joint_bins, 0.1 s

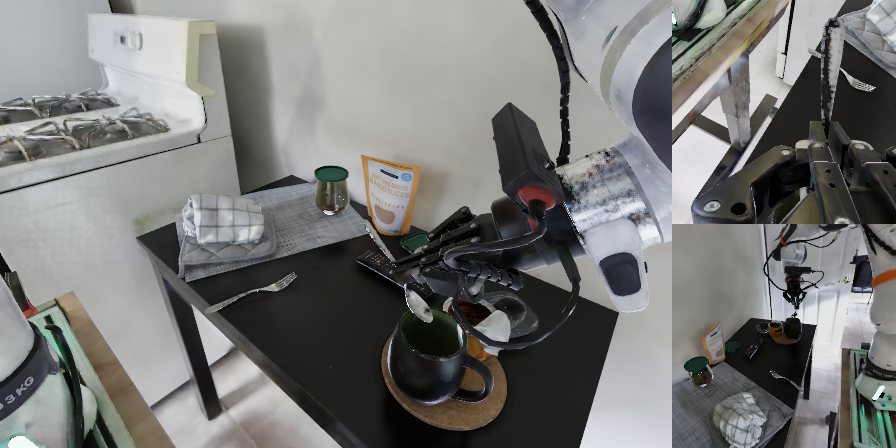R joints -33 30 -14 -95 21 73 7, 375 -258 218, -33 73 -60, 88 46 8, 6. Camera 88 -417 480, 62 58 -53, 69 -72 1

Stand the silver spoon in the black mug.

126 135 129 133 129 130 127 0
